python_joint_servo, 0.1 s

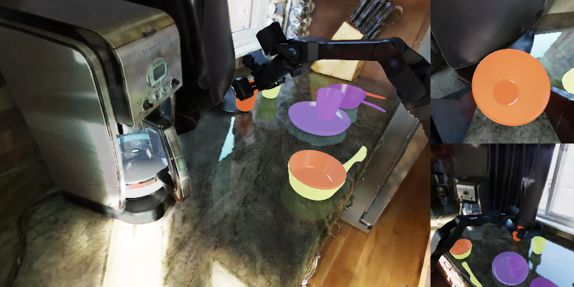R joints -8 132 118 -33 0 0, 608 -88 66, 68 -10 -72, -15 -99 0, 67. Camera 188 545 427, 52 -60 -60, -75 -66 2
arm.servo_j([-0.144, 2.306, 2.068, -0.572, 0.001, 0.002])
arm.gripper.move(0.067)

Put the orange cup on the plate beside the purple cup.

arm.servo_j([-0.144, 2.306, 2.114, -0.615, 0.000, 0.002])
arm.gripper.move(0.027)
